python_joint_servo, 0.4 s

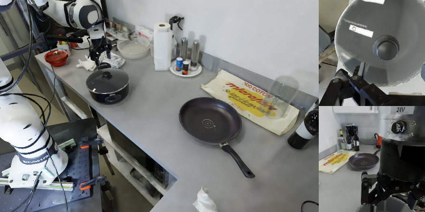R joints 28 0 27 -130 -1 129 101, 298 423 226, 0 0 -100, 71 71 0, 84. Camera 322 -529 779, 21 69 -70, 96 -29 0
arm.servo_j([0.482, -0.005, 0.477, -2.269, -0.019, 2.258, 1.759])
arm.gripper.move(0.084)

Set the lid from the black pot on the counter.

arm.servo_j([0.487, 0.052, 0.477, -2.299, -0.058, 2.334, 1.791])
